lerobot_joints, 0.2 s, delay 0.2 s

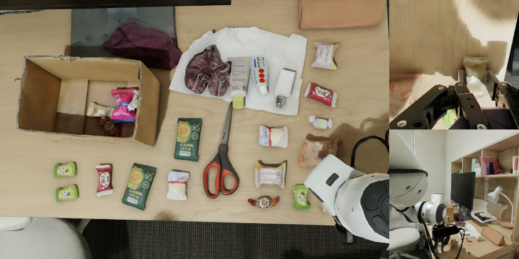R joints -83 57 71 -140 -80 127 -35, 442 -20 14, 1 0 -100, -99 10 -1, 31. Camera 469 132 868, 19 12 -97, -14 -98 -15
{"j1.pos": -83.3, "j2.pos": 56.8, "j3.pos": 70.9, "j4.pos": -140.4, "j5.pos": -80.1, "j6.pos": 127.4, "j7.pos": -34.8, "grip.pos": 35}

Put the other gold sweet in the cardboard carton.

{"j1.pos": -85.2, "j2.pos": 54.5, "j3.pos": 79.3, "j4.pos": -140.4, "j5.pos": -72.1, "j6.pos": 123.5, "j7.pos": -36.3, "grip.pos": 35}
